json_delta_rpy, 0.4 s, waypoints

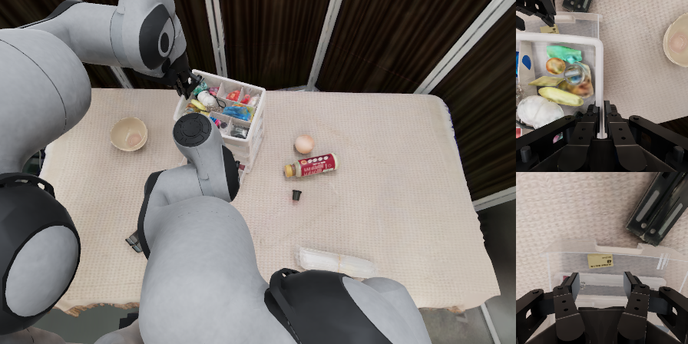R 449 60 90, 18 -2 -98, 26 96 3, 51. L 617 136 223, -1 0 -100, 37 93 -1, 5. Camera 133 -35 842, 36 -2 -93, -5 -100 1

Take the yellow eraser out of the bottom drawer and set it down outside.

{"right": {"position": {"x": 4.1, "y": -1.8, "z": -13.7}, "rotation": {"roll": 0.1, "pitch": 0.1, "yaw": 0.0}}, "left": {"position": {"x": -1.9, "y": 1.0, "z": -8.9}, "rotation": {"roll": 0.0, "pitch": -0.2, "yaw": 0.4}, "grip": 0.00}}
